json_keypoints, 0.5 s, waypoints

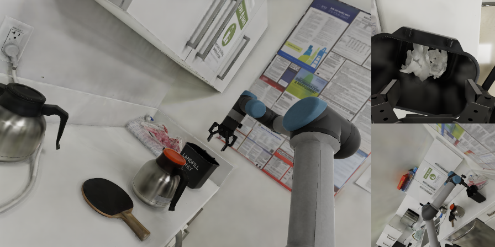R 738 -285 238, -1 0 -100, -89 -45 1, 74. Camera 52 648 430, 70 -69 -16, -52 -66 55
{"arm": {"points": [738.6, -285.1, 357.5, 779.8, -263.8, 237.3, 695.6, -305.9, 237.8]}}

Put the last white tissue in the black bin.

{"done": true}
